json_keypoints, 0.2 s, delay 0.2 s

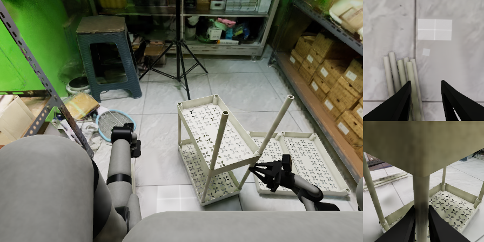R 408 -208 225, 44 90 -7, 90 -44 0, 14. L 525 276 145, 38 1 -93, 7 -100 2, 36. Base. Camera 64 62 827, 70 -1 -72, 0 -100 1
{"right": {"points": [355.4, -315.9, 234.1, 392.6, -200.9, 225.4, 423.3, -216.0, 225.3]}, "left": {"points": [479.8, 274.9, 256.5, 527.2, 248.1, 146.0, 523.1, 303.8, 144.8]}, "base": [0.0, 0.0, 0.000]}

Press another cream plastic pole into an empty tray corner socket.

{"right": {"points": [347.8, -316.0, 233.8, 387.3, -202.6, 224.6, 405.6, -210.7, 224.6]}, "left": {"points": [455.4, 277.4, 237.2, 488.6, 250.7, 121.6, 482.0, 306.4, 120.4]}}
